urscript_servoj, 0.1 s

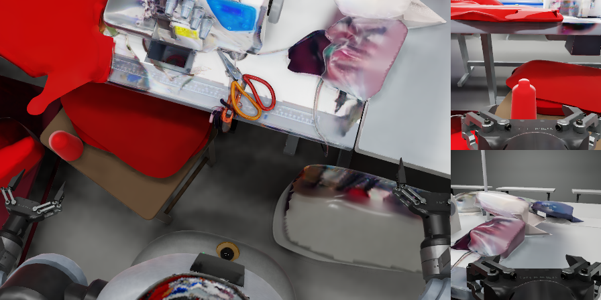R joints -92 75 59 116 18 -13 -33, 428 -342 117, 93 24 -26, 26 -97 1, 103. L joints 119 -67 -51 -88 -35 -27 23, 185 467 -95, 91 0 -42, 0 -100 0, 103. Camera 129 -4 1173, 18 5 -98, 28 -96 0
servoj([-1.6142, 1.3099, 1.0346, 2.0302, 0.3224, -0.2201, -0.5807]) # right
rq_move(0) # right
servoj([2.0763, -1.1711, -0.8905, -1.5295, -0.6140, -0.4704, 0.4053]) # left
rq_move(0) # left

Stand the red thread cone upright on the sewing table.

servoj([2.0515, -1.1593, -0.8909, -1.4644, -0.6306, -0.4938, 0.4342]) # left
